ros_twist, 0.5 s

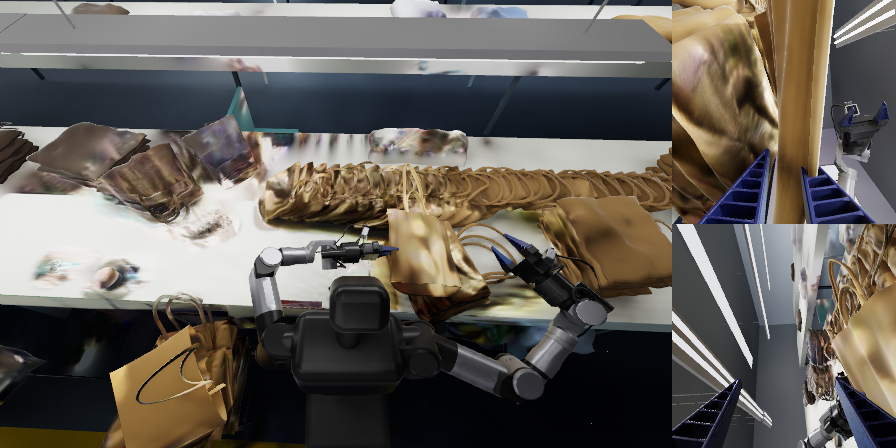R 303 -519 467, 87 48 -3, -4 2 -100, 82. L 383 -215 253, 11 -99 -2, -12 -4 99, 28. Camera -128 27 1292, 53 1 -85, -1 -100 -1

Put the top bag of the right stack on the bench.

right_twist: {linear: {x: 0.000, y: 0.001, z: -0.001}, angular: {x: 0.00, y: 0.00, z: 0.00}}
right_gripper: {position: 0.083}
left_twist: {linear: {x: 0.000, y: 0.000, z: 0.000}, angular: {x: 0.00, y: 0.00, z: 0.00}}
left_gripper: {position: 0.000}
